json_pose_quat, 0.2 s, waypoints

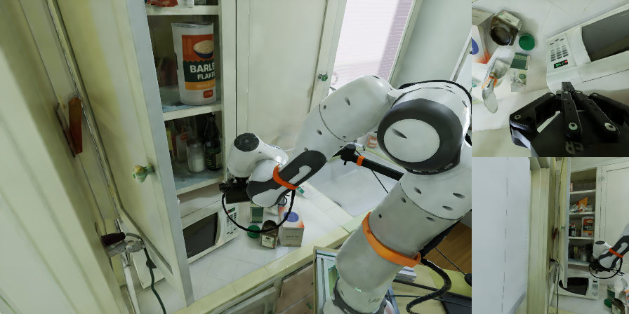R 422 -258 319, 20 -38 -90, 91 42 3, 0. Camera 234 466 940, 21 -83 -51, -97 -24 0
{"arm": {"position": [0.422, -0.258, 0.319], "rotation": [0.194, 0.529, 0.819, -0.110], "gripper": 0.000}}

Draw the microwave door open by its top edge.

{"arm": {"position": [0.479, -0.256, 0.315], "rotation": [0.177, 0.460, 0.865, -0.094]}}
